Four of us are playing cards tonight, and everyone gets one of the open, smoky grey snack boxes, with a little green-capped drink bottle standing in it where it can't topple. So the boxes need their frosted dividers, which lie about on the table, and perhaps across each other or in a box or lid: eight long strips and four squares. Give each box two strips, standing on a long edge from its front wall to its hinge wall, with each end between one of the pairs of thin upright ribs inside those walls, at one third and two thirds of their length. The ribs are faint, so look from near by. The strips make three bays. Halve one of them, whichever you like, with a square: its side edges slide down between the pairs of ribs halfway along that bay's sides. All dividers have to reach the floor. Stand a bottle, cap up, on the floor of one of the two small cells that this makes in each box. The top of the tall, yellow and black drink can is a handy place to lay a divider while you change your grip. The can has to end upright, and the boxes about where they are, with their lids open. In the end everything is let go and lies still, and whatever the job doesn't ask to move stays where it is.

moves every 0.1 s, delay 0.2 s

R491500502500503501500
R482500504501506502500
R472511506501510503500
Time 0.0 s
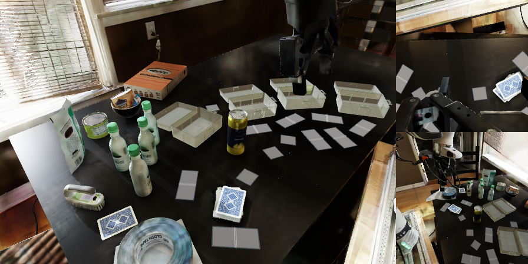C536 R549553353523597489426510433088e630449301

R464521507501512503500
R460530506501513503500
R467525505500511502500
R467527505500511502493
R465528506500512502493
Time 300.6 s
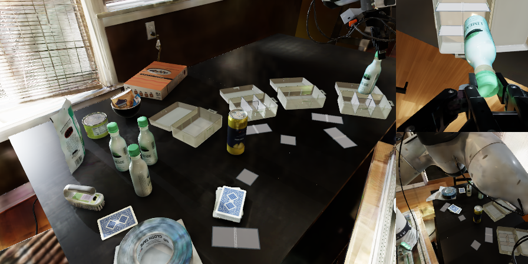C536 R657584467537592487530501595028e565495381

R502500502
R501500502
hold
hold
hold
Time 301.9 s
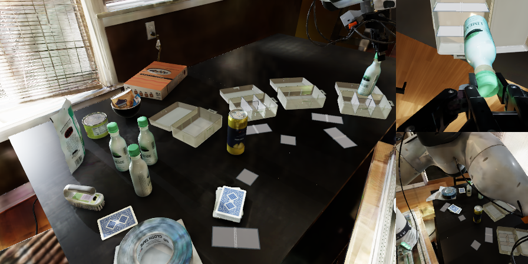C536 R658586468537592488530501596028e565496381

R501504501
R500502501
R500502501
R500502501
R500502501
R500501501
hold
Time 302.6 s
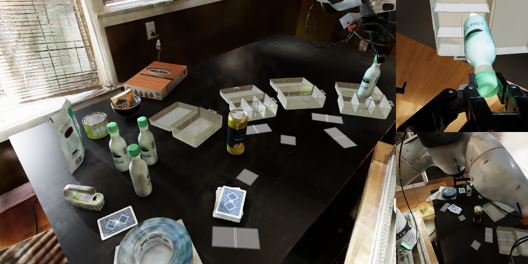C536 R658587467537592488529501596028e565496381

hold
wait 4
R500502501
R500505501
R500508501
R501511502
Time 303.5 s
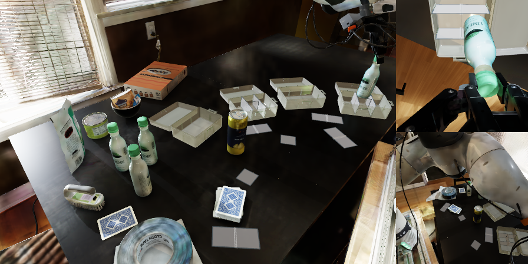C536 R658588468537592488530500596028e565497382

R500513502
R500514502
R500514502
R499513502
R499513502
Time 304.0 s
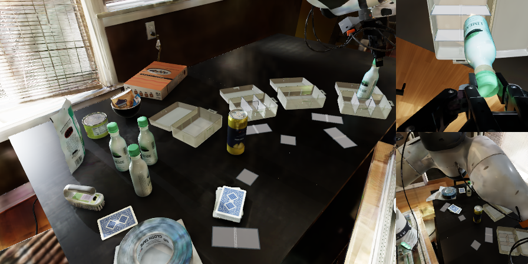C536 R658591467537592488530500595028e565499382

R499513502
R499510502
R499510502
R499510503
R499508503
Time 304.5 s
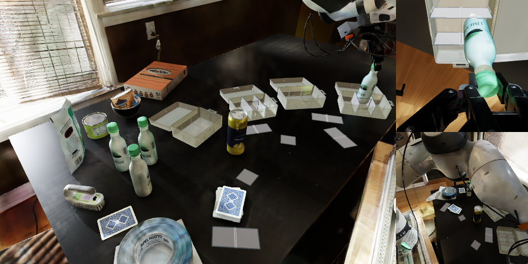C536 R658595467537592488530500596028e565501383

R499509503
R499510503
R498509503
R498507503
R499505503
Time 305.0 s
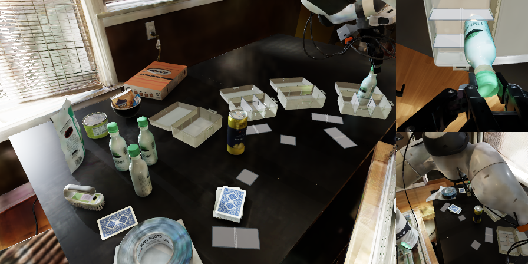C536 R658597467537592488530500596028e565502383

R499504504
R499503504
R499502503
R499501503
R499501502
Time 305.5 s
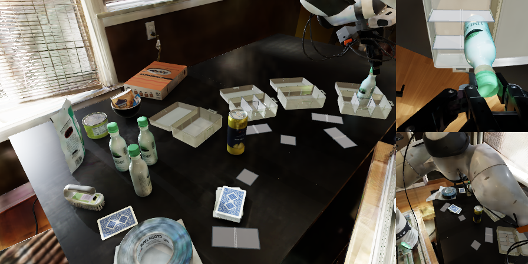C536 R658599467537592488529500596028e565502384

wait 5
R499500499
R499502500
hold
hold
hold
hold
R500501499500501500528
R500501499500501500528
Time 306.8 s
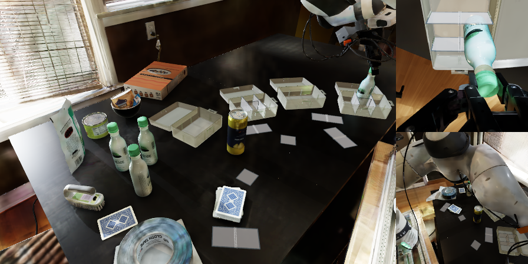C536 R658599468537592488529500596028e566502384

R500501499500501500528
R500501499500500500521
R500501499500500500511
hold
hold
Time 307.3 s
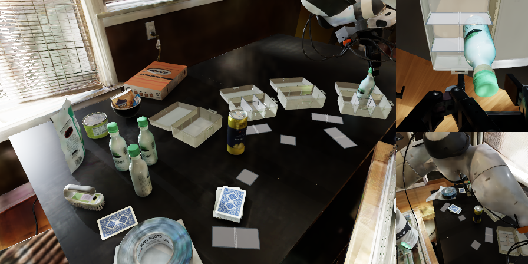C536 R658599468537592488530500595055e566502384

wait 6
R500497499
R500494499
R500482499
R500470499
R490462494500500502500
R477457488500500505500
R462467478499499508500
R452478469499499510500
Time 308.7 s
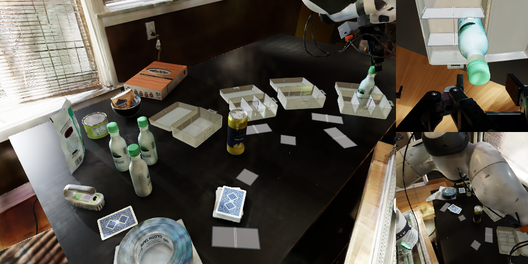C536 R659594470538592491531497595056e565500383

R447488462499499510500
R456493465498499509500
R457496465499500509500
R456497466500500510500
R453498466501501511500
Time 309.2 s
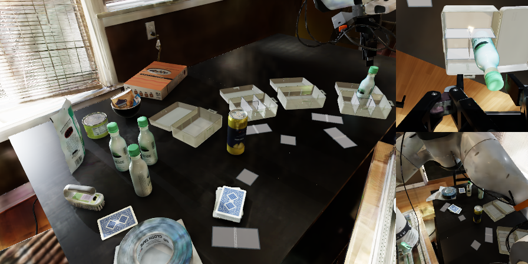C536 R645588464531595493530498595056e560492374

R460497471501501510500
R461505472502501510505
R463514473502501510505
R463521473503501511500
R470518478502500508500
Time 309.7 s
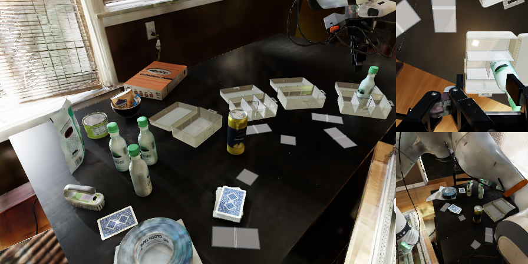C536 R632590457522597494530499595059e556486366

R473524480502499508500
R474530483503498509500
R474535483503498510500
R479529485503498509500
R484526487503498508500
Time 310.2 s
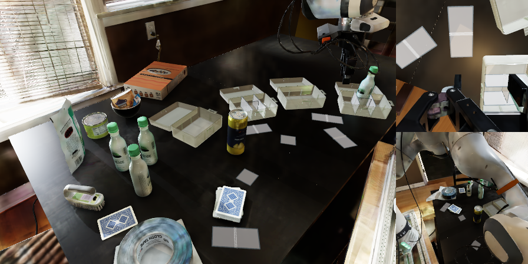C536 R621600451513599496532500595061e554485363

R488522491503499507500
R490519492502499507500
R491516493502499507500
R492513494502498506500
R493510495502498506500
